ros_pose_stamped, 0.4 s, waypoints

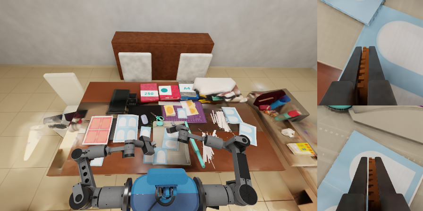R 497 -105 152, 48 16 -86, 32 -95 0, 0. L 342 45 131, 21 -55 -81, -93 -36 0, 0. Camera -64 48 1156, 63 -3 -78, -2 -100 3
right_pose: {position: {x: 0.4971, y: -0.1051, z: 0.1525}, orientation: {x: -0.952, y: -0.155, z: -0.260, w: 0.043}}
right_gripper: {position: 0.0000}
left_pose: {position: {x: 0.3420, y: 0.0450, z: 0.1311}, orientation: {x: 0.783, y: -0.539, z: 0.256, w: 0.176}}
left_gripper: {position: 0.0000}

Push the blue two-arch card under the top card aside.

right_pose: {position: {x: 0.4848, y: -0.0626, z: 0.1158}, orientation: {x: -0.944, y: -0.208, z: -0.250, w: 0.054}}
left_pose: {position: {x: 0.3392, y: 0.0446, z: 0.1298}, orientation: {x: 0.782, y: -0.542, z: 0.253, w: 0.175}}
